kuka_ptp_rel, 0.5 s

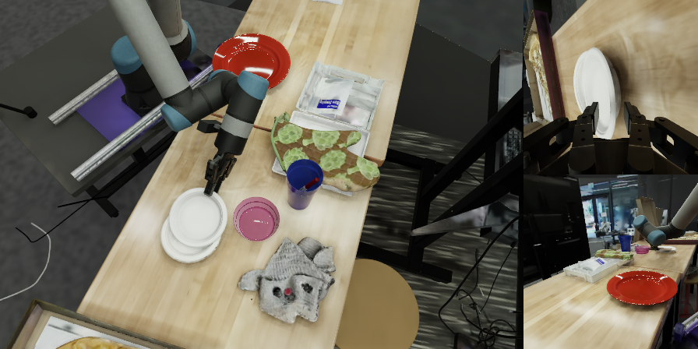R joints -191 -77 126 -165 -135 144, 504 -142 65, 17 -76 -63, -15 61 -78, 30. Camera 858 -348 900, -30 34 -89, 75 67 0

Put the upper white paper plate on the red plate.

PTP_REL {A1 -0.01, A2 0.41, A3 0.07, A4 -0.83, A5 -0.34, A6 -0.21}
GRIP(0.3)
